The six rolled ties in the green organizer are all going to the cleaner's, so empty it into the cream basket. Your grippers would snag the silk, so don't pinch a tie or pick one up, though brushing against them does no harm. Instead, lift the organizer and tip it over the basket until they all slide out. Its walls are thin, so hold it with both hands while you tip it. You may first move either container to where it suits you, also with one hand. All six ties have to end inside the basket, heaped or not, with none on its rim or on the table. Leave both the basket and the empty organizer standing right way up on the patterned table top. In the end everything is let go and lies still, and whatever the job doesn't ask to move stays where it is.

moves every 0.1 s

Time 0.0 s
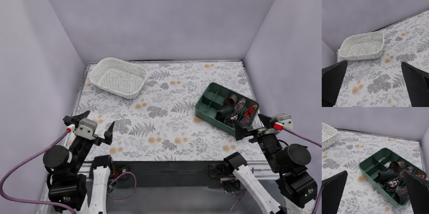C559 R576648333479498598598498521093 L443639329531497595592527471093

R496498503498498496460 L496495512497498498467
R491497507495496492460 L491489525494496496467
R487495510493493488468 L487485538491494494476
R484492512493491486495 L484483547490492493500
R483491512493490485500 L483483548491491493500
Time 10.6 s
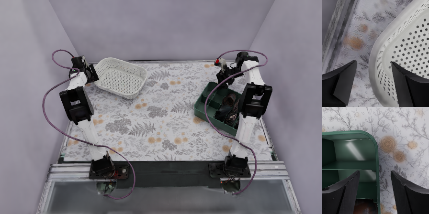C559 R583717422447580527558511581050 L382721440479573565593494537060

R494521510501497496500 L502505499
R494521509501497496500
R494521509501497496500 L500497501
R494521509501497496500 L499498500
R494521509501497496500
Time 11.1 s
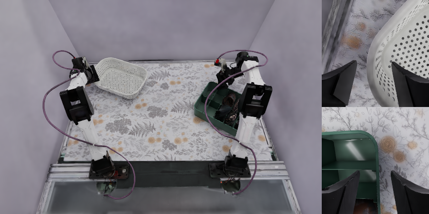C559 R583717422447580527557510581050 L382722440480573565593494536060

R494521509501497496500
R494521509501497496500
R494521509501497496500
R494521509501497496500
R494521509501497496500
R494521509501497496500
R494521509501497496500
R494521509501497496500 L500498500
R494521509501497496500 L500498500
R494521509501497496500 L500498500
R494521509501497496500 L500498500
R494521509501497496500 L500498500
R495504508501496496500 L499498500
R495488507501495496500 L500498500
R489488511501495496500
R484489514502496497500
R482496511500497498500 L500498500
R484502508
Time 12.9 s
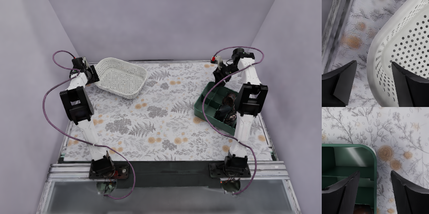C559 R578715427447581526553508584050 L382722440480573565593494536060

R492508506
R497511502
R500510502
R501508502
R501506502
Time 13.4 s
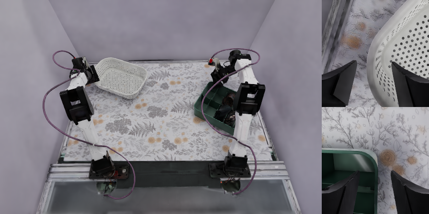C559 R576719427447581523553510585050 L382722440480573565593494536060

R502505503
R502507501
R503506502
R503504503502501498500
R503500504503501498500
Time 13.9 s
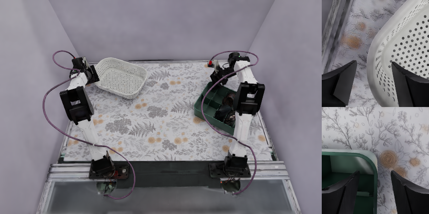C559 R576723427447581523553510584050 L382722440480573565593494536060

R503498503502501498500
R503497501502501498500
R503496500
R502496500
R503494499501501497500
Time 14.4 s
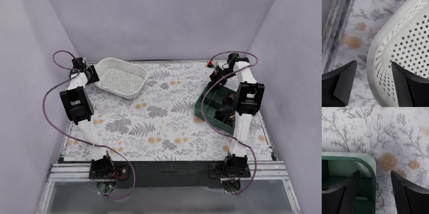C559 R576724427446581524552510585050 L382722440480573565593494536060

R503493499500501497500
R503493498
R503493499
R503493499
R501493499
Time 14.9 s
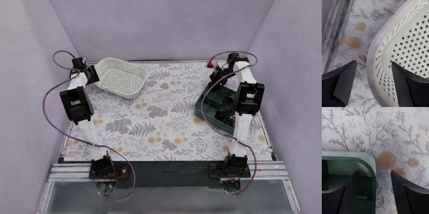C559 R577724427449582524553508584050 L382722440480573565593494536060

R500494499
R500494501
R499496501
R499497503
R499497503
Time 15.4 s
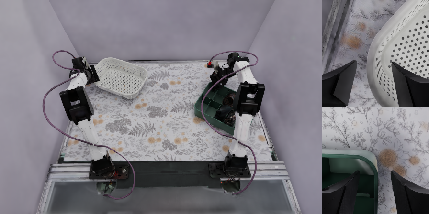C559 R577723426449583523553509584050 L382722440480573565593494536060

R499497503
R499497503
R499497504
R499498503
R499499503
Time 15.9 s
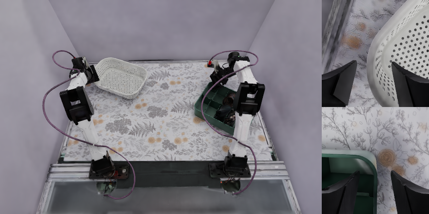C559 R577722427449583524553508584050 L382722440480573565593494536060

hold
hold
hold
hold
hold
hold
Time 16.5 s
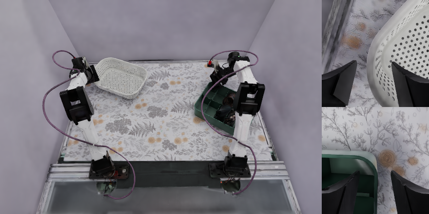C559 R576722427449582524553508584050 L382722440480573565593494536060

hold
hold
R500501500501500500460 L500500500500500500460
R500501500501500500460 L500500500500500500460
R500502499500500500460 L500500500500500500460
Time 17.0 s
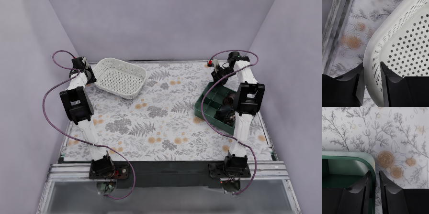C559 R576722428449582526553507584009 L382722440480573565593493536020

R500502497499500500487 L500501500500500500478
R500502496499500500495 L500501500499501501481
R500502497 L499501500499501501485
R500502497 L499502500499501501485
R500502497 L498502499499501501485
